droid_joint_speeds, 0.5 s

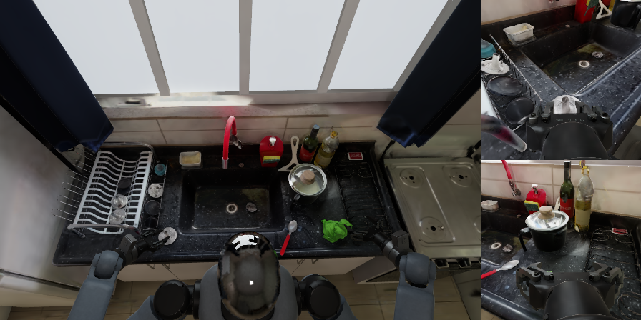R joints -128 52 109 122 50 -34 -51, 294 -465 159, 76 28 -58, 35 -94 0, 103. L joints 147 -38 -96 -126 -49 17 39, 296 344 42, 57 -47 -68, -64 -77 0, 44. Camera -84 23 1232, 54 -2 -84, -3 -100 0

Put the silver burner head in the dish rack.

[0.00, 0.00, 0.00, 0.00, 0.00, 0.00, 0.00, 0.00, 0.00, 0.00, -0.01, -0.01, 0.00, 0.01, 0.00, 1.00]
